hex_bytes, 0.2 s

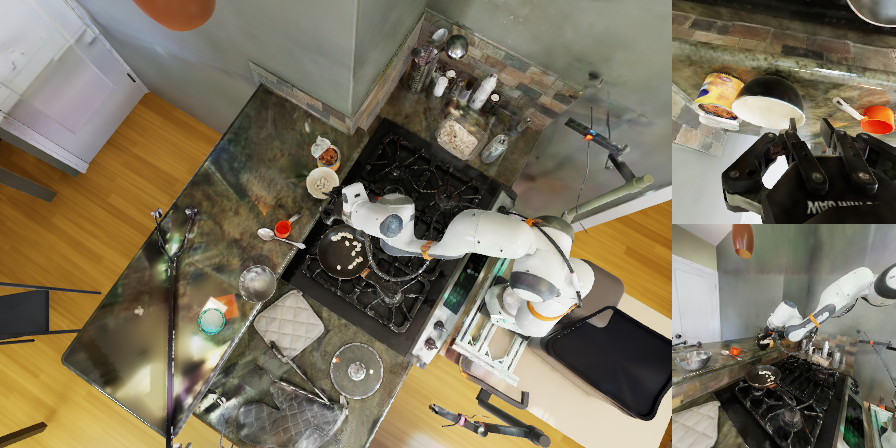R -46 1279 376, -56 71 43, -48 15 -87, 36. Camera 1540, 0 97 22, 100 0 0

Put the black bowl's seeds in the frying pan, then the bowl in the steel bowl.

8008008E8800800800977
